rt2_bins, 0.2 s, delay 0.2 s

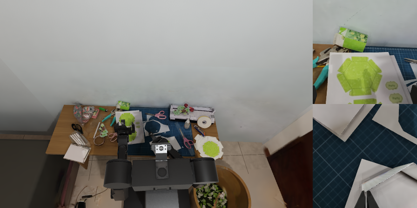R 330 21 53, 36 34 -87, 68 -73 0, 2. L 442 232 187, 93 2 -36, 1 -100 -1, 99. Camera -197 48 1354, 57 -4 -82, -4 -100 2

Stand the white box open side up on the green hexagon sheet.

0 129 128 130 128 128 128 199 124 122 133 145 127 110 125
